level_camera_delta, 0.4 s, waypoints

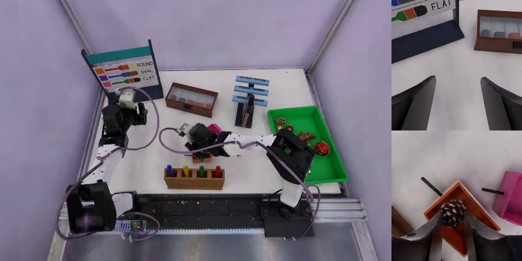R -16 927 400, -46 82 34, 59 -1 81, 26. L -263 779 536, 19 30 93, 98 0 -20, 64. Camera 973, -2 88 48, 100 3 0

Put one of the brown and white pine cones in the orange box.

R499499500500500501510 L500500500500500500501
